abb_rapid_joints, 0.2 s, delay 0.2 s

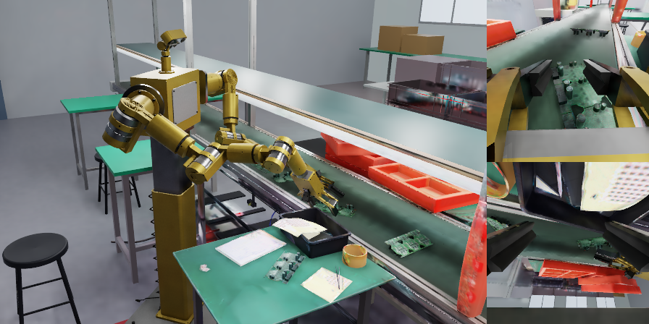R joints -32 75 123 -44 14 91 102, 715 -244 122, 30 51 -81, -89 46 -4, 90. L joints -109 -113 107 -61 59 26 -47, 722 47 52, 87 -33 -36, -36 -93 -1, 46. Camera 940 -1737 853, -32 88 -34, 94 34 0
T_ROB_R: MoveAbsJ [-31.7,75.4,122.6,-43.8,13.5,91.0,101.8], vmax, fine, tool0;
T_ROB_R: g_MoveTo 89.6;
T_ROB_L: MoveAbsJ [-109.0,-112.5,107.0,-61.3,59.0,26.5,-46.9], vmax, fine, tool0;
T_ROB_L: g_MoveTo 46.3;

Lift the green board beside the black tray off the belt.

T_ROB_R: g_MoveTo 91.0;
T_ROB_L: MoveAbsJ [-108.9,-112.7,104.3,-56.6,67.6,22.6,-55.4], vmax, fine, tool0;
T_ROB_L: g_MoveTo 47.1;
